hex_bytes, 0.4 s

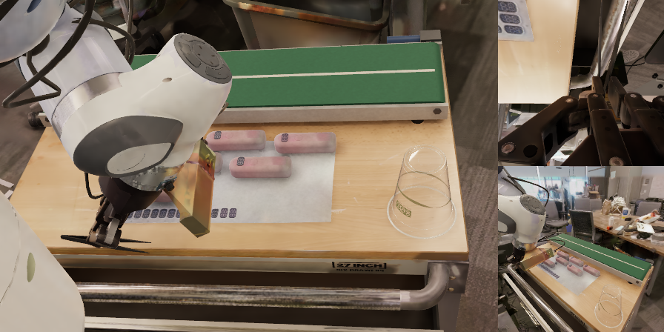R -312 629 503, -62 78 3, -5 0 -100, 12. Camera 697, -12 72 68, 99 16 0

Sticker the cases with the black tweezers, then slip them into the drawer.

820844805800800800DC0
